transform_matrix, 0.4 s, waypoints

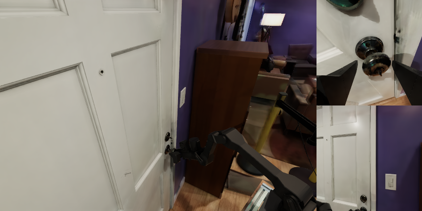R 574 -81 -183, 90 16 -40, 4 -95 -30, 66. Camera 125 483 612, 61 -60 -52, -71 -70 -3
matrix: 0.427 0.036 0.904 0.574 -0.259 -0.952 0.161 -0.081 0.867 -0.303 -0.397 -0.183; gripper: 0.066

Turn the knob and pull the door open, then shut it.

matrix: 0.425 0.032 0.904 0.573 -0.267 -0.950 0.159 -0.083 0.865 -0.310 -0.396 -0.185; gripper: 0.051
